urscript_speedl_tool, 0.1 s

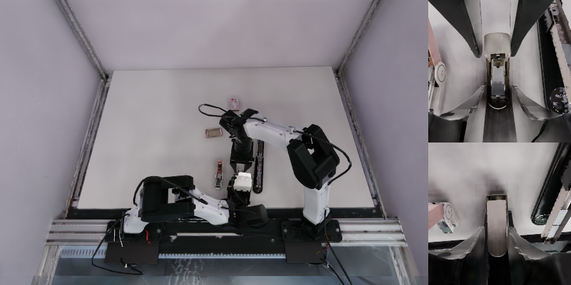R 69 896 385, 0 100 -7, 99 -1 -12, 21. L 64 936 339, 11 30 95, 99 1 -12, 26. Camera 957, -3 87 49, 100 3 0

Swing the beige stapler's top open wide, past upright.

speedl(in_tool([0.031, 0.003, 0.020, 0.02, -0.03, 0.00]), a=5) # right
rq_move(198) # right
speedl(in_tool([0.000, 0.000, 0.000, 0.00, 0.00, 0.00]), a=5) # left
rq_move(255) # left
